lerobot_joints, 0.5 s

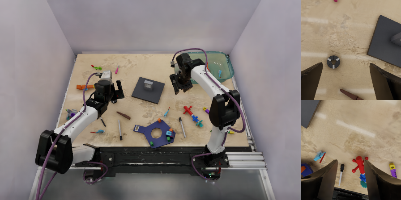R joints 20 109 96 -61 -2 1, 365 -160 123, 23 13 -97, 34 -94 -5, 50. L joints -18 71 41 -2 -13 -18, 353 218 135, 84 -5 -54, 4 -99 15, 86. Camera -155 12 954, 48 0 -87, 0 -100 0
{"right_j1.pos": 20.3, "right_j2.pos": 109.1, "right_j3.pos": 95.9, "right_j4.pos": -60.9, "right_j5.pos": -2.0, "right_j6.pos": 1.0, "right_grip.pos": 58, "left_j1.pos": -18.1, "left_j2.pos": 71.1, "left_j3.pos": 40.6, "left_j4.pos": -2.2, "left_j5.pos": -12.6, "left_j6.pos": -18.3, "left_grip.pos": 100}

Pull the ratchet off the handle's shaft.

{"right_j1.pos": 21.6, "right_j2.pos": 120.3, "right_j3.pos": 106.4, "right_j4.pos": -83.2, "right_j5.pos": 2.7, "right_j6.pos": -11.0, "right_grip.pos": 58, "left_j1.pos": -18.1, "left_j2.pos": 71.1, "left_j3.pos": 40.6, "left_j4.pos": -2.2, "left_j5.pos": -12.6, "left_j6.pos": -18.3, "left_grip.pos": 100}
